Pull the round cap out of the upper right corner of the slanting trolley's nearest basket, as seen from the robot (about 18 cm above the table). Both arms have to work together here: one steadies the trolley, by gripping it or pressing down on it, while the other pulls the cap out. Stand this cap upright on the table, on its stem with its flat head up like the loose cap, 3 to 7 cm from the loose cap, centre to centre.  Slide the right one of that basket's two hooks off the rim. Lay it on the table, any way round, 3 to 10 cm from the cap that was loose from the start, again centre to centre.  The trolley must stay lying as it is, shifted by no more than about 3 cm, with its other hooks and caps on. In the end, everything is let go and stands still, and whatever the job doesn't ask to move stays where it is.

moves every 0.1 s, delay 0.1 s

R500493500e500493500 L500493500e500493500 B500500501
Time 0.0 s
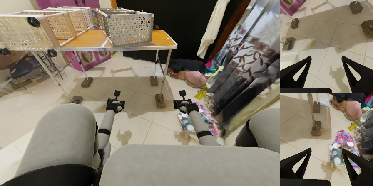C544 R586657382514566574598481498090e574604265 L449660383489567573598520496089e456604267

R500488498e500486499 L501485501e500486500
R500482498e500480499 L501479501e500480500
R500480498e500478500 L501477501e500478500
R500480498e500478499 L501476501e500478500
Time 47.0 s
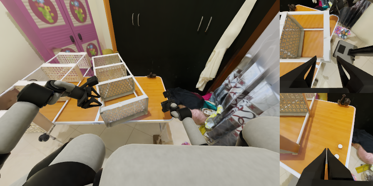C544 R542649371469560574592501538003e570609251 L447597334558577526540501408059e414573233

R497518506 L502499499e497493499
R496511508 L501499499e497492499
R499503508
R499502505
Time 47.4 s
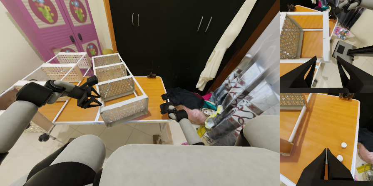C544 R541656372469562572592500539003e569609253 L447597333559577525539500408059e413572233

R499503505
R500505504
R500505504
R500502505
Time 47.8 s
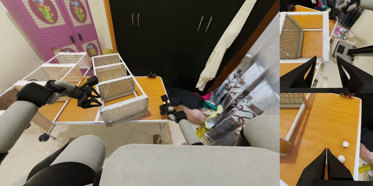C544 R541659372469561573592500539003e568609254 L447597333559577525539500408059e413572233

R500503504
R500502504
R500500505
R501499504
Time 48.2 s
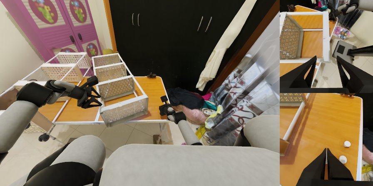C544 R541661372469561573592500539003e568609254 L447597333559577525539500408059e413571233

R501499503
R501500502
R501499502
R501499502
hold
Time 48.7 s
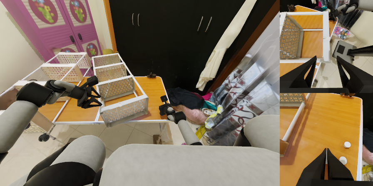C544 R541661373469561573592500539003e568609255 L447597333559577525539500408059e413571233

R501499501499500500521
R501499501499500500521
R500498501500500500517
R500497501
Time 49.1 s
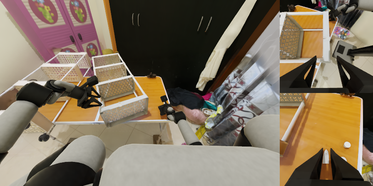C544 R541661373469561573592500539022e567609255 L447597333559577525539500408059e413571233

R500498501
R500498501
R500498501
R500491500
R500484500
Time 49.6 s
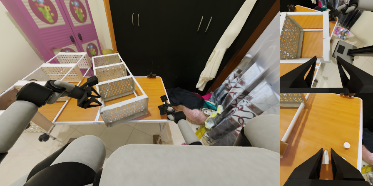C544 R541661373469561573592500539023e568609255 L447597333559577525539500408059e413571233

R503471491
R507467480
R509468472
R510473470
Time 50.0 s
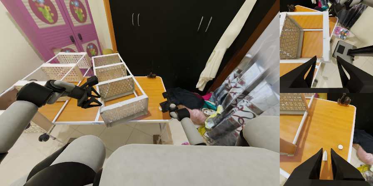C544 R543648371470560574592499538023e570609251 L447597333559577525539500408059e413571233

R505484481
R500496491
R498504495
R498503495
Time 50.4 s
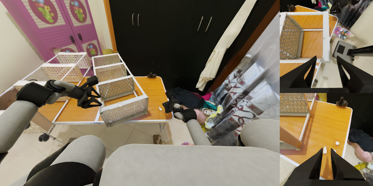C544 R545641366470560574592499538023e573609246 L447597333559577525539500408059e413571233

R498503495
R498503495
R498501497
hold
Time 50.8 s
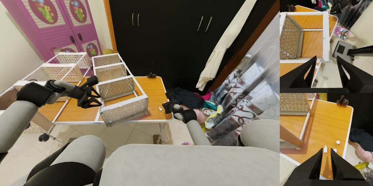C544 R545643365470560574592499538023e573609245 L447597333559577525539500408059e413571233

hold
hold
hold
hold
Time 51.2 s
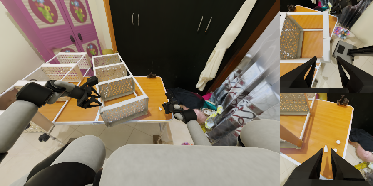C544 R545643365469561573592500539023e573609245 L447597333559577525539500408059e413571233

hold
hold
hold
hold
